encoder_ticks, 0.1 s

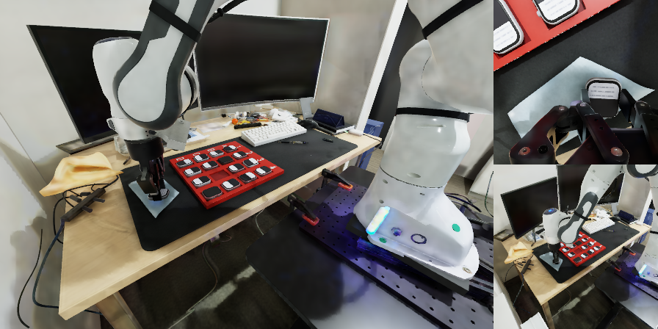R joints 32 28 6 -121 -7 149 -12, 455 359 35, 0 0 -100, -82 58 0, 41. Camera -3 475 368, 61 -60 -52, -70 -72 1
2417,2366,2111,676,1964,3741,1907,41

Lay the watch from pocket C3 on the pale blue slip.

2425,2396,2104,698,1964,3748,1932,28
